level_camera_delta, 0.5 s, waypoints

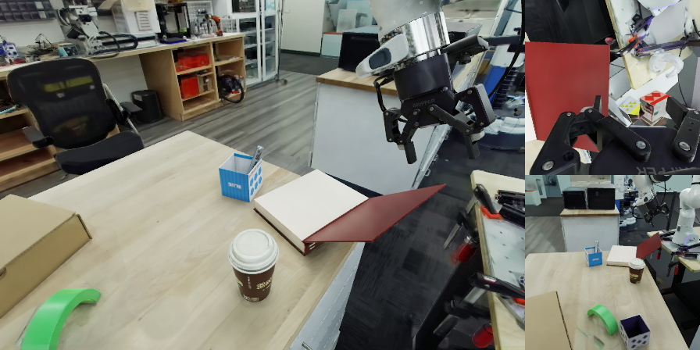R 292 232 375, 31 86 -40, 53 -50 -68, 88. Camera 472, -1 56 83, 100 2 0

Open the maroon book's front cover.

done
